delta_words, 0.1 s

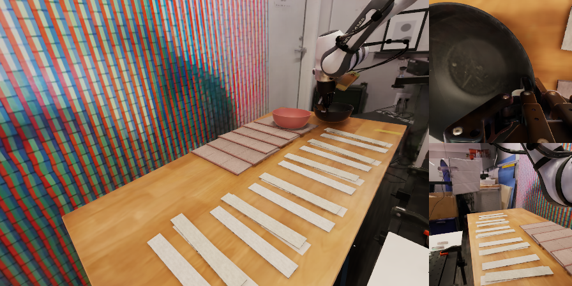R 487 338 937, 16 98 14, -74 21 -64, 4. Camera 396, -4 43 90, 100 9 0

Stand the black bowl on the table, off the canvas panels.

R right 1 near 3 tipaway 0 close 4
